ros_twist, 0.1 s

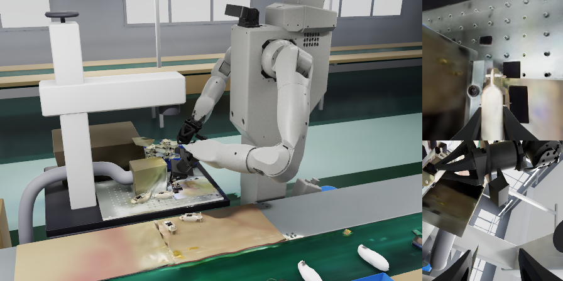R 341 -172 172, 59 80 -5, -32 30 90, 45. L 425 -34 43, 31 -55 -77, -94 -5 -35, 20. Camera 898 1690 870, -33 -88 -34, -94 35 0

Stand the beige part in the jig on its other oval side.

right_twist: {linear: {x: 0.000, y: 0.000, z: 0.000}, angular: {x: 0.00, y: 0.00, z: 0.00}}
right_gripper: {position: 0.046}
left_twist: {linear: {x: 0.006, y: 0.001, z: -0.029}, angular: {x: 0.00, y: 0.00, z: 0.00}}
left_gripper: {position: 0.015}
